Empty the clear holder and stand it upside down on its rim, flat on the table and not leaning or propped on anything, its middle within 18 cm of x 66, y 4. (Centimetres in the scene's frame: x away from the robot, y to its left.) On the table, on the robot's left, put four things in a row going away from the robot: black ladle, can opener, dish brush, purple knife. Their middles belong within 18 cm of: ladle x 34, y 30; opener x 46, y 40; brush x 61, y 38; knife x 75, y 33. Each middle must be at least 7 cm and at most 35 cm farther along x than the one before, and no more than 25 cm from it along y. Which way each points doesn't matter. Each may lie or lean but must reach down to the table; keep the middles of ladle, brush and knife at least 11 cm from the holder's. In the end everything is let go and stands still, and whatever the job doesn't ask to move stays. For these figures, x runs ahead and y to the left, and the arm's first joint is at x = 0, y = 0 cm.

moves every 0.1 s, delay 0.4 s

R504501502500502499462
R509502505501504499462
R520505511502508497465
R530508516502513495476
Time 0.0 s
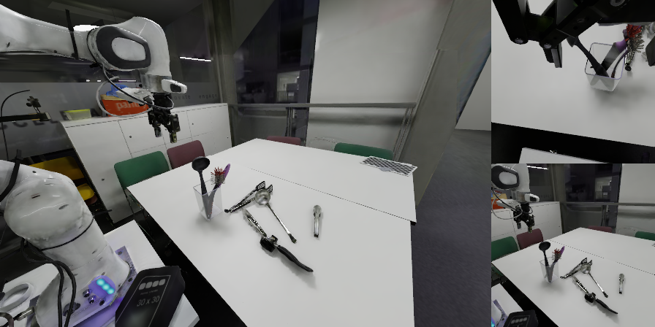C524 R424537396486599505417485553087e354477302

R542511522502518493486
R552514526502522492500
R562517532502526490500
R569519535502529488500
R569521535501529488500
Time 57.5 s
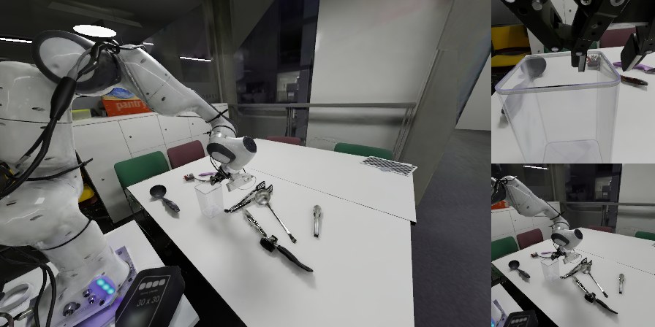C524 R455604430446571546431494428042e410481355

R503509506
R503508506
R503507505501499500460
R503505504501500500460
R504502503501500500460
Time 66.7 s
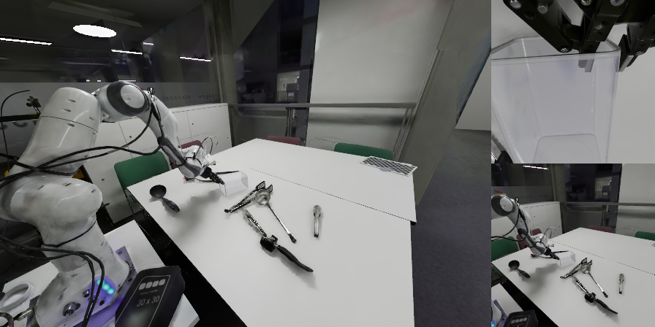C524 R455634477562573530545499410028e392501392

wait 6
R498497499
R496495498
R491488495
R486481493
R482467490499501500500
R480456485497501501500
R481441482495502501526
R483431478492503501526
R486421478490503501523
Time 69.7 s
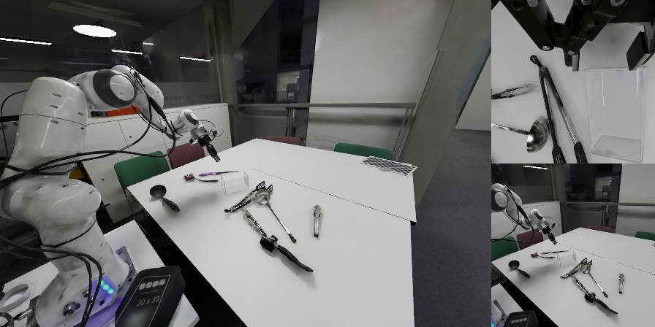C524 R455596473549582471530452417054e390494386

R500500500500500500500
R500500500
R499499498
R496500496
R494500496
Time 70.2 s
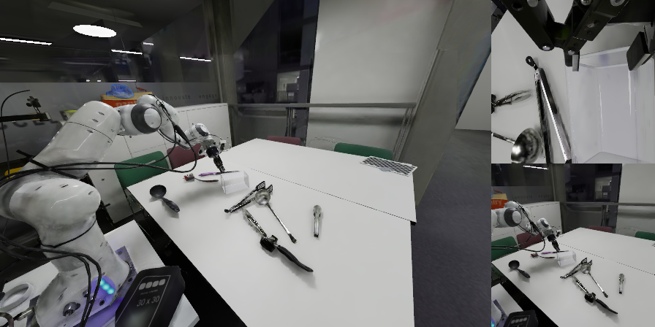C524 R459614476545577455528440425054e394516402

R493501496
R493501496
R493501498498501503500
R492500499498502504500
R491500504496506507500
R490500509495509509500
R489505515495512512500
R492510518496510512500
R492515516496509512500
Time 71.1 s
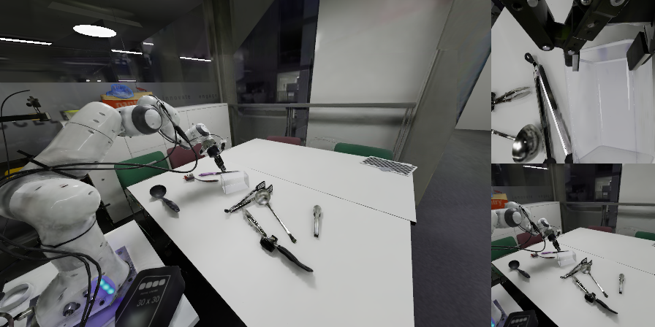C524 R460613477546576454525439425054e395520403

R494520515500505511500
R497510521505503508500
R498502520507501506500e508553502
R496499510504500507500
R494502504502500507500
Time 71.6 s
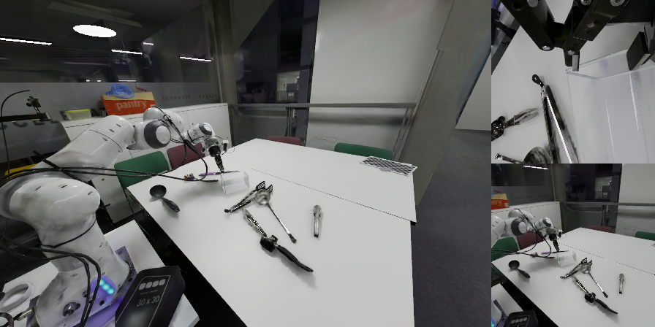C524 R458614477534574442520434428054e397534407

R494505500501500507500
R494506498500500506500
R495505499500500505500
R497501502501500504500
R497497503
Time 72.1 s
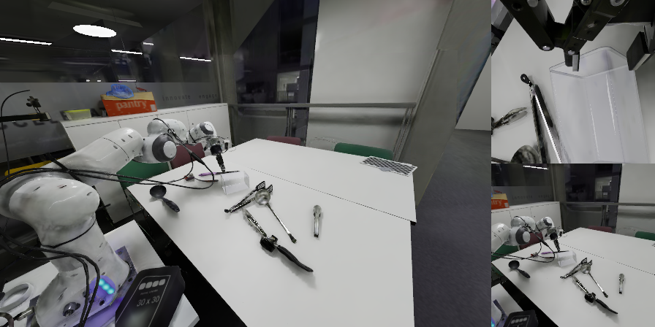C524 R458614482532577445520438424054e399548408

R498495503
R499496502
R499498500
hold
hold
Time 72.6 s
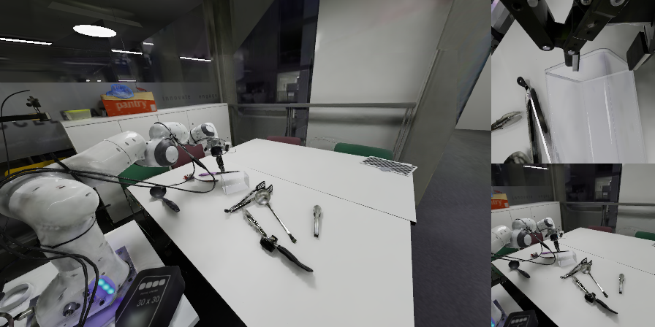C524 R457617481528579445523439424054e400552408

hold
R501501499499500498500
R501502499500499497500
R503504499500499494500
R503505498500499493500e495452499
R505508498501499490500e493442498
R506508498502498488500e491435497
R505504493501499487500
R502498491500499488500
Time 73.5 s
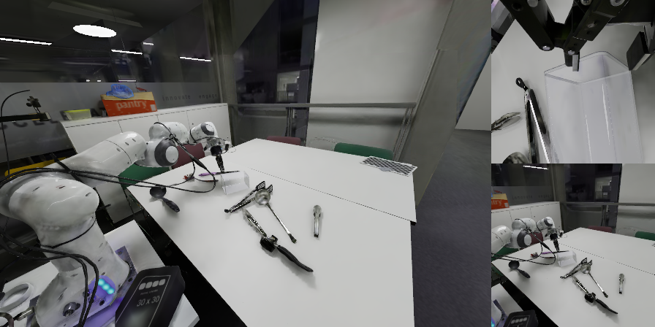C524 R457616482528579446523440424054e399552408

R502496490500499489500
R503494492500499492500
R503494493500499494500
R504493494500499495500
R505493496501499495500
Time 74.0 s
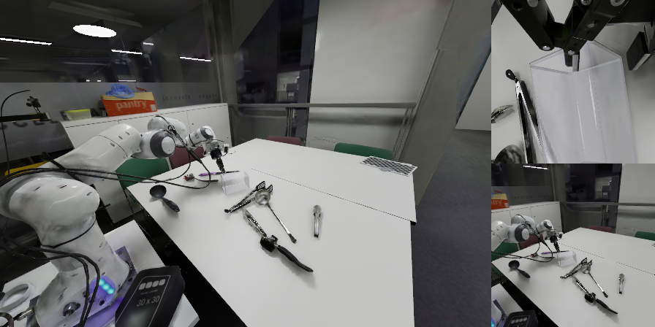C524 R458622483536578449519440422054e398543408

R505494497501499495500
R504494497501499495500
R502496495499500496500
R499500493
R499505493
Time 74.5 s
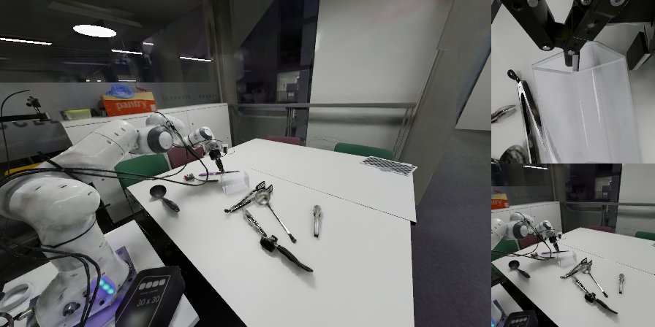C524 R458622482538577449517440422054e397538408

R499507494
R501506497
R501503500
R501501502
R501501503
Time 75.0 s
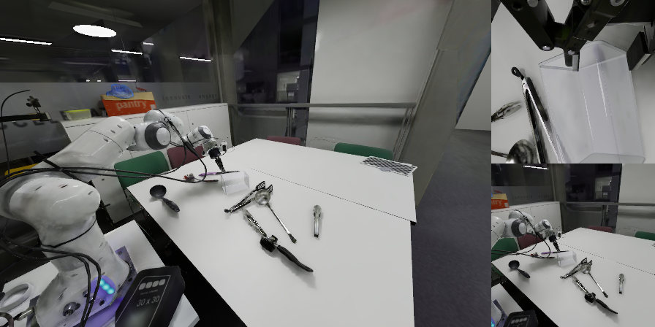C524 R459619482542576449515439422054e396534407

R501501503
R500501503
R500501503
R501501503
R500501502
R500501502
R500502501
R500502501
R500502500
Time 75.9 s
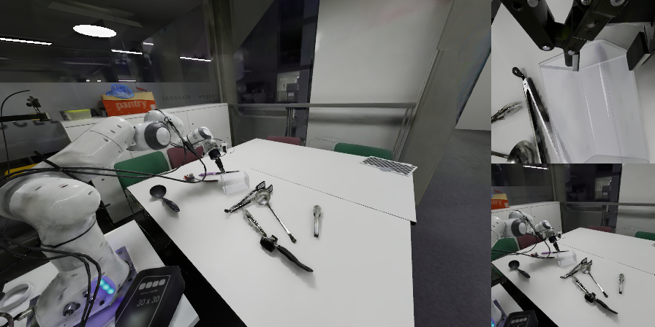C524 R459620481542575449515439422054e396534407

hold
hold
hold
R500499498
R500499498
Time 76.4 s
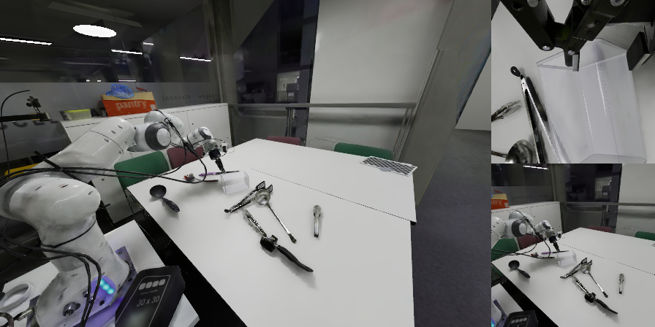C524 R459620482542575449515439422054e396535408

hold
hold
hold
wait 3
R499503500
R499509500
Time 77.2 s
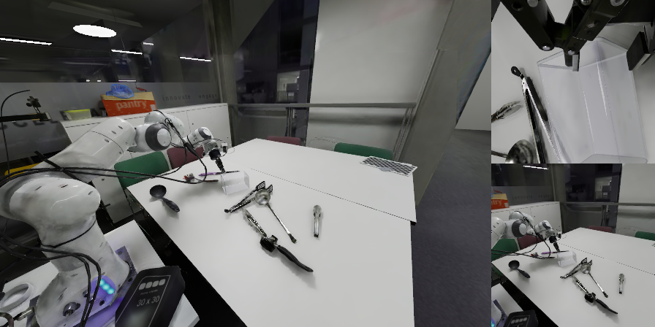C524 R459620481542575449515439422054e396535408

R499513500
R499516500
R499515501
R500513503
R496513502
R493514501502500499500
R489515499503500498500
R484516497503500497500
R480517496504501496500
R475518494504501495500
R471519492505501495500
R469519490505502494500
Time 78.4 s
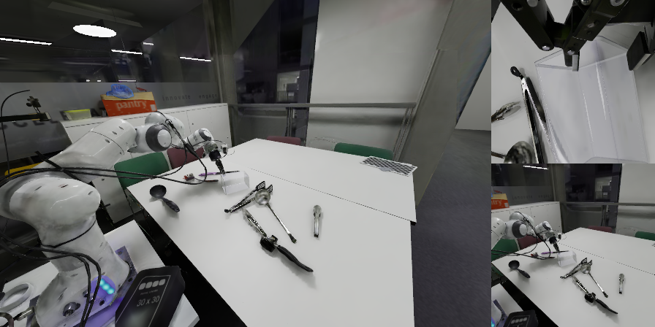C524 R459622481542574448515438423054e396535408

R468522488506502494500
R467524487506502494500
R469525487506502494500
R470527487506502494500
R473529487507502493500
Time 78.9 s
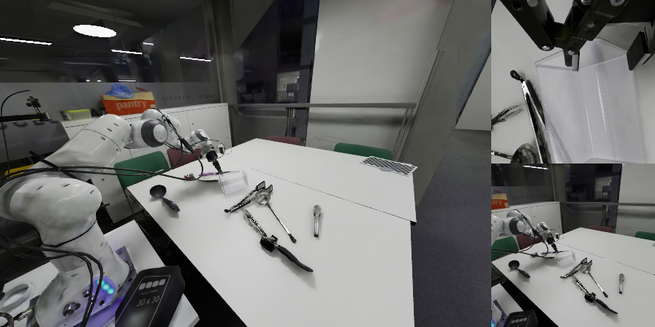C524 R455622480547572449510438422054e393531407

R477529488507501493500
R481530488508501491500
R484532489508500490500
R487534489508500490500
R489535489508499490500
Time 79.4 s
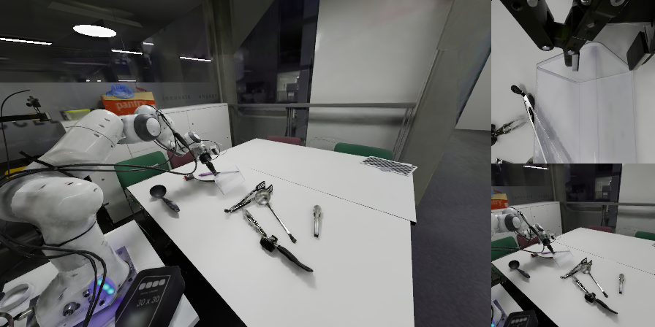C524 R446623478552569450503439420055e387525407

R493535490508499490500
R497530490507499489500
R499523492506499489500
R499518494506499490500
R498512496505499492500
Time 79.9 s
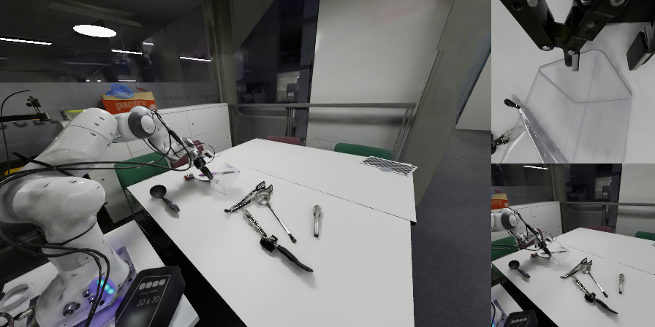C524 R439629476559565453496444417054e382523407

R497508496504499494500
R496504496503499496500
R495501495503499497500
R492496494503499497500
R488491492503499497500
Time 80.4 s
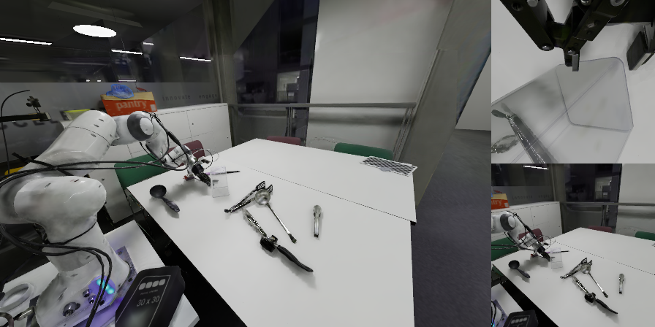C524 R437638474565562456492448415054e379526408

R483477489502499499500
R478464486501499501500
R483466486
R487476485
R492489485
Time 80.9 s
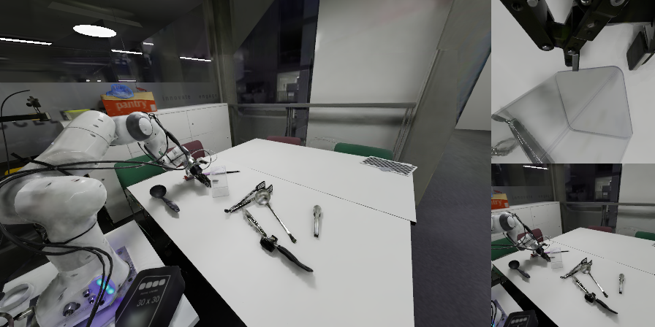C524 R434638474566561456492448415054e377525408

R495499485
R500500500
R500500500
hold
hold
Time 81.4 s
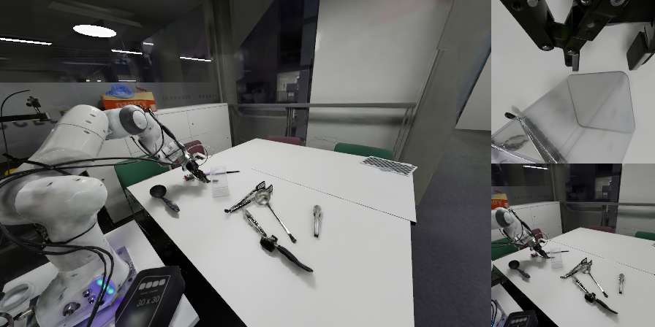C524 R430630474566562457492449414054e375519405

R500501498
R499501498
R499501498
R499501498
R499501498
R499501498
R498501498
R498501499
R498501499
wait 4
R497497501
R494495503
R490489502
R487484501
